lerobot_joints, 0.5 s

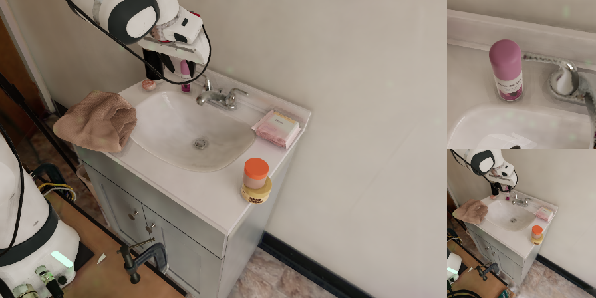R joints -13 -7 20 -150 17 169 27, 530 48 146, 45 10 -89, 19 -98 -1, 60. Camera -25 -419 534, 63 34 -70, 54 -84 7
{"j1.pos": -13.5, "j2.pos": -7.4, "j3.pos": 20.4, "j4.pos": -149.7, "j5.pos": 16.9, "j6.pos": 169.1, "j7.pos": 27.0, "grip.pos": 74}

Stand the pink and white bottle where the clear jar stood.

{"j1.pos": -17.9, "j2.pos": -1.8, "j3.pos": 26.8, "j4.pos": -144.3, "j5.pos": -0.8, "j6.pos": 170.5, "j7.pos": 45.7, "grip.pos": 73}
